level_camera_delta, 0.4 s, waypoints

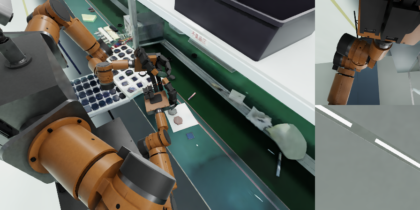R 10 557 598, 1 -97 23, 71 -15 -69, 50, tips -96 -73 150, -112 -134 151, -78 -140 150, -38 -90 42, -19 -109 34. L 15 549 616, 36 10 -93, 70 63 34, 63, tips -94 70 153, -112 136 154, -88 155 152, -37 90 42, -18 109 35. Camera 823, 0 80 60, 100 0 0

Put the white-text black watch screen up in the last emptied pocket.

R500500500500500500498t498500500i499499499m500500500r500500500l500500500 L503501501500500500487t501500500i503495497m510487499r500500500l500500500
